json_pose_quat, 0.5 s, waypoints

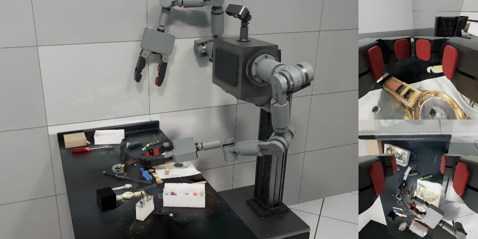R 379 -397 319, 28 2 -96, -96 -2 -28, 106. L 544 -7 38, 94 -28 -18, -29 -95 -5, 2. Camera 943 1678 870, -32 -88 -34, -94 34 0
{"right": {"position": [0.379, -0.397, 0.319], "rotation": [0.107, -0.708, 0.692, -0.093], "gripper": 0.106}, "left": {"position": [0.544, -0.007, 0.038], "rotation": [0.076, 0.757, -0.131, 0.636], "gripper": 0.002}}

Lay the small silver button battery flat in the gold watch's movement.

{"right": {"position": [0.380, -0.399, 0.320]}, "left": {"position": [0.484, -0.005, 0.046], "rotation": [0.130, 0.740, -0.195, 0.630], "gripper": 0.000}}
